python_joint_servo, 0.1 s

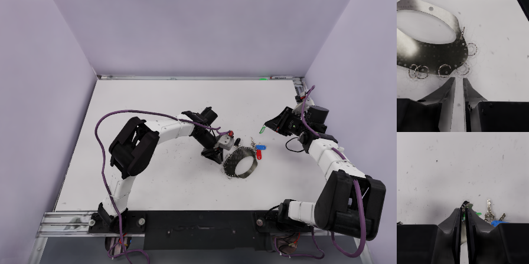R joints -14 76 42 -2 -36 18, 354 -280 153, 77 42 -48, 7 -81 -58, 3. L joints -44 123 88 -38 56 61, 230 -85 67, -47 -70 -54, -87 47 14, 13. Camera -110 11 854, 52 0 -86, 0 -100 0
right.servo_j([-0.248, 1.329, 0.735, -0.041, -0.632, 0.322])
right.gripper.move(0.003)
left.servo_j([-0.772, 2.155, 1.528, -0.656, 0.985, 1.065])
left.gripper.move(0.013)

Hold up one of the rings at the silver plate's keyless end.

right.servo_j([-0.248, 1.328, 0.741, -0.048, -0.628, 0.323])
right.gripper.move(0.000)
left.servo_j([-0.791, 2.210, 1.609, -0.745, 1.041, 1.218])
left.gripper.move(0.012)
